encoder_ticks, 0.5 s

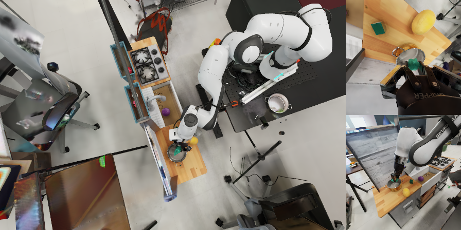R joints -15 80 41 -80 -64 158 18, 684 305 105, 23 32 -92, -53 83 16, 41. Camera 733 306 1244, -6 -19 -98, -96 29 0
1878,2960,2519,1133,1323,3841,2252,41

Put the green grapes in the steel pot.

1960,3062,2528,1291,1413,3802,2118,0
